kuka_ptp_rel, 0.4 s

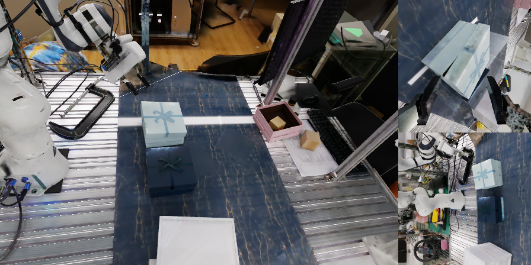R joints 48 5 15 -144 -57 112 87, 317 257 144, 56 -56 -61, 61 -22 76, 59. Camera 317 -508 773, 22 63 -74, 97 -17 15

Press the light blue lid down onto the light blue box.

PTP_REL {A1 -5.31, A2 -8.13, A3 -8.48, A4 -6.05, A5 2.33, A6 17.82, A7 -21.49}
GRIP(60.0)
